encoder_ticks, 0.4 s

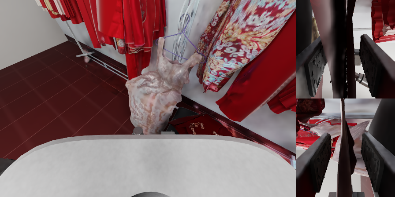R joints 47 -48 -96 -66 16 -70 110, 131 -543 124, 94 33 -1, -1 -1 -100, 30. L joints -82 -107 143 -72 -86 37 16, 214 -249 121, -2 -100 1, 1 1 100, 30. Torso joints 16. Base. Camera 65 2 826, 56 0 -83, 0 -100 0
2581,1506,954,1294,2230,1247,3300,30,1116,829,3671,1234,1065,2469,2229,30,16,0,0,2048

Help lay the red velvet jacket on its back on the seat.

2600,1506,949,1301,2222,1255,3306,17,1095,838,3683,1263,1004,2454,2268,17,16,0,0,2048
